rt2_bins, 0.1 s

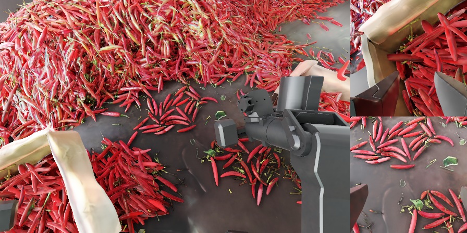R 287 -262 365, 67 -8 -74, -16 -99 -4, 86. L 406 416 303, 66 23 -71, -21 -86 -47, 32. Camera 149 1 753, 50 -26 -83, -46 -89 0

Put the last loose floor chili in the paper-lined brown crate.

0 128 128 128 128 128 128 0 128 128 128 128 128 128 160
